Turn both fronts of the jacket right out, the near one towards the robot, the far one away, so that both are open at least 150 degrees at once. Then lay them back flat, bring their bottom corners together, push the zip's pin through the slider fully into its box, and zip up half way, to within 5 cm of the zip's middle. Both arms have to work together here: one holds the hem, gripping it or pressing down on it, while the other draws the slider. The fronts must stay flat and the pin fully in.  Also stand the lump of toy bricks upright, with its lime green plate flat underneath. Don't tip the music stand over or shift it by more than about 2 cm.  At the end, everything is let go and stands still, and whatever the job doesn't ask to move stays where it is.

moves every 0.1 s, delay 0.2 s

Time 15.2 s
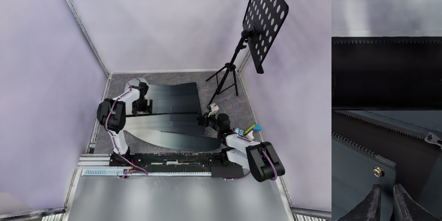C560 R552719364441530575580530551012 L451731372496600505600503503087

R500499502 L502478508511497498500
R500499502 L502479511511498498500
R500500502 L501479511510498498500
L500480512510498498500
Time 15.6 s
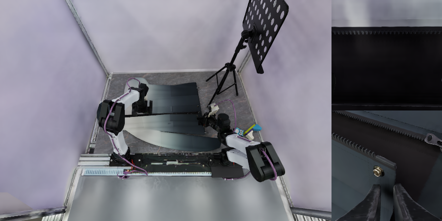C560 R552719364441530575580530551012 L451730371497600506600503503087

L500480512509498498500
L500480511509498498500
L500481511509498498500
L499485510507498499500
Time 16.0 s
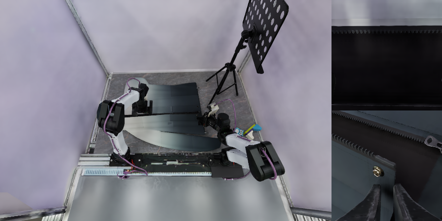C560 R552719365441530575580530551011 L451729371497600508600503504087

L499492508505499499500
L499498505
L500501504
L500501503
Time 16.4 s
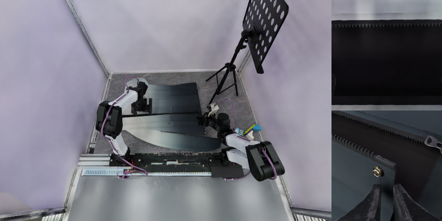C560 R552719365441530575580530551011 L451725373498599514600501504087

L500501502
hold
hold
hold
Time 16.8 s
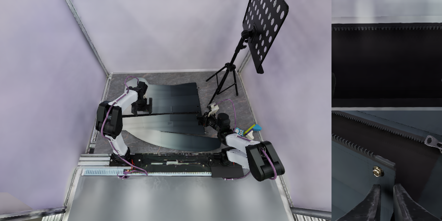C560 R552719365441530575581530551011 L452725373499599515600501504087

R501500500500500500514 L499500496
R501500500500500500509 L500500491
R500500500500500500528 L500499486
R500500499500500500518 L500499482
R500500499500500500534 L499498482
R500500500500500500521 L500499487
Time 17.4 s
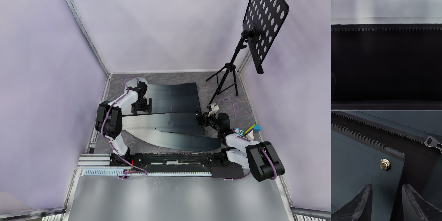C560 R552719365441530575581530551038 L451725372499599515600501505087

R500500500500500500515 L501500490
L501502490
L501502490
L501502490
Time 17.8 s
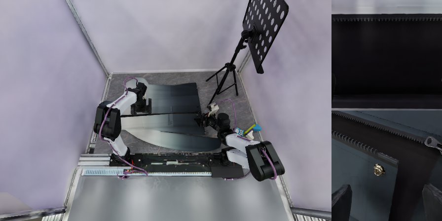C560 R552719365441530575581530551059 L451724371499599516600500505087

L501501492
R503486500497504501500 L501499495
R505472500493508502500 L500499497
R508460500490512503500 L499500497
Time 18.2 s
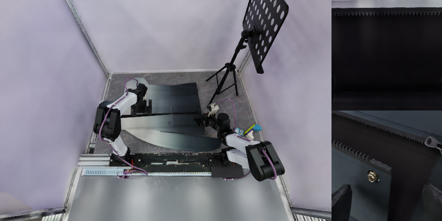C560 R552719365441531575581531550059 L451725370499599515600501505087

R510461498486515504500 L499500498
R511483492479515503500 L499497494
R511500489474515502500 L500493490
R512509490473518503500 L500489486
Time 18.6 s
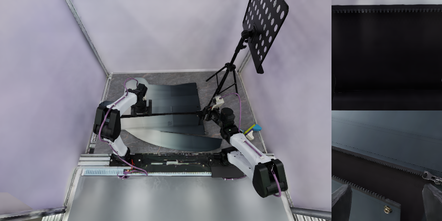C560 R553699368448526582584535542059 L451725369499599515600501505087

R512508492474520504500 L501487484
R512510496474522505500 L500488482
R513511499475523505500 L500491480
R514512501476523505500 L500494477
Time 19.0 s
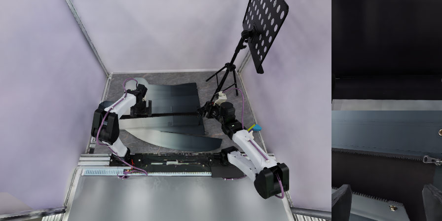C560 R555697366460541582587545520059 L452721365499599516600500504087

R514513502477523505500 L500496475
R513513501477523505500 L500498473
R512513500478524505500 L500501472
R511513499478524505500 L500504473
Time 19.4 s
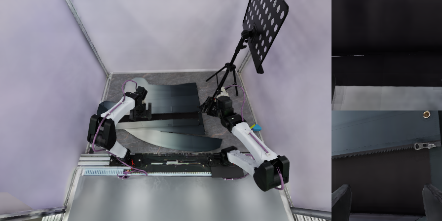C560 R558698368473556579585552493059 L452719357499599516600500504087

R511514498478524505500 L500507475
R509515497478524505500 L500509477
R508515496478524505500 L500511478
R508516495478524505500 L499512482
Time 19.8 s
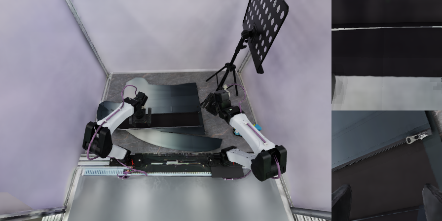C560 R559699370485568571578553466059 L452720348499599515600501504087

R507516494478524505500 L498513486
R507516493479523504494 L488505506507500500500
R507516492481521503494 L479498522512502499500
R507515491483518502495 L474492533516503499500
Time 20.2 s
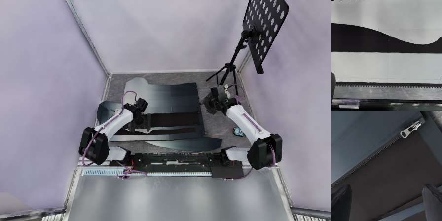C560 R558701370493580560565549442058 L451723340498599513600502504087

R507515491484517502500 L468490539517505499500
R506514491484517501500 L468490539517508500500
R506514492484517501500 L466490540517509501500
R506512491486513500500 L477493532513510501500
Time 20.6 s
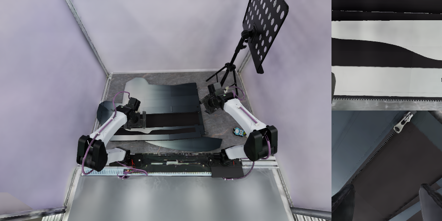C560 R557704370498586550553544428053 L441720348499596527600500506087

R507512490486513501494 L479491533514511500500
R506512489485513501494 L478490535515511499500
R505513490484514502500 L472488540517510498500
R504512489486511501500 L478490534515509499500
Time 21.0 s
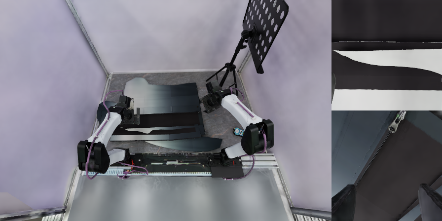C560 R557705371501591543543538418048 L433717355499593538600500502087

R503513488486512502500 L480489536515511499500
R503512488485513502500 L479487538516511499500
R502513490484514503500 L472485543518511499500
R503512489485511502500 L477487538516509500500
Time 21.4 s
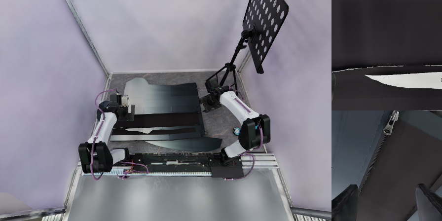C560 R557707371503594535533532411048 L425715362502588548600499499087

R503512487485511502495 L478485541517510500500
R503511486484512502495 L476481544519511500500
R502511488483514503500 L471479548521511499500
R503511487484511502500 L474479544518509500500
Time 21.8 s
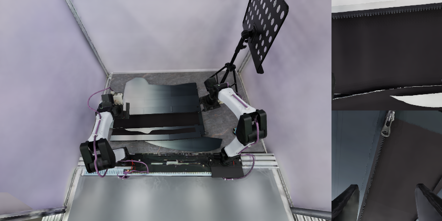C560 R556709372503596526523525406043 L417714368504583556600498495087

R503513487482513503500 L486479537516509501500
R502514487480516504500 L495481529513508502500
R502515490483513503500 L498484524510507502500
R502517490486509501500 L497486521509506501500
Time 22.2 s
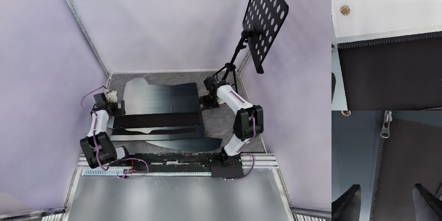C560 R555711373501599517511516402043 L411712374507578562600497493087

R502516490489505500500 L497486520508505501500
R502514493491503499500 L496486519508504501500
R502515496492502499500 L497488517507503501500
R503514498493502499500 L497493511505502501500
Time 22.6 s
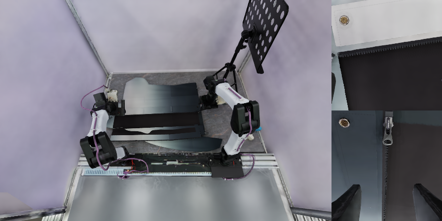C560 R554714375500599511505511401043 L412710376508576565599498489087

R503513497493502499500 L498497505
R504509496494502500500 L498500502
R504509496494501500500
R503509495494501500500
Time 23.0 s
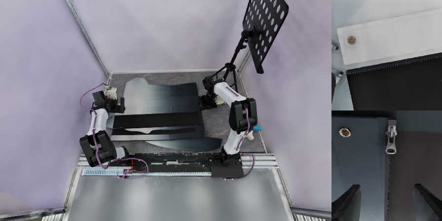C560 R554717377501600509504509400043 L411708379509572568599500487087

R503511496494501499500
R502512496494501499500
R503510494495500499500
R503507493495500499500
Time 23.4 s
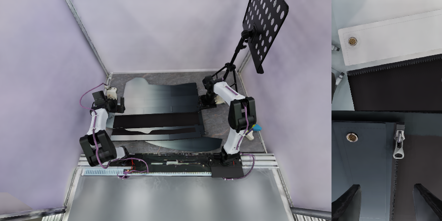C560 R554719378500600508503508400043 L411708380509572568599500487087

R503505491495500499500
R504505489494501499500
R504505489494501499500
R504505489494500499500
